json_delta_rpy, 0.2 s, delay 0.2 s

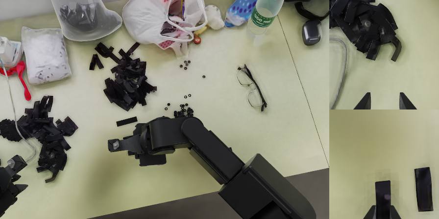R 475 -33 33, 2 38 -93, 100 -8 -1, 12. L 448 257 96, 19 -32 -93, -87 -49 -1, 26. Camera 328 -66 926, 26 -6 -96, -21 -98 0

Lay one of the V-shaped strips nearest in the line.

{"right": {"position": {"x": -1.6, "y": 1.4, "z": -6.2}, "rotation": {"roll": 0.2, "pitch": 0.0, "yaw": 0.2}, "grip": 0.10}}
